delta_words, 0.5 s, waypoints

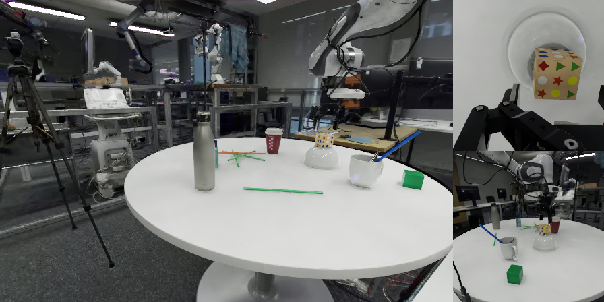R 430 158 943, -1 100 4, -99 -1 -14, 87. Camera 312, 0 26 97, 100 -1 0

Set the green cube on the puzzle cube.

R right 147 up 10 near 166 tipnear 1 ccw 33 tipright 1 open 1
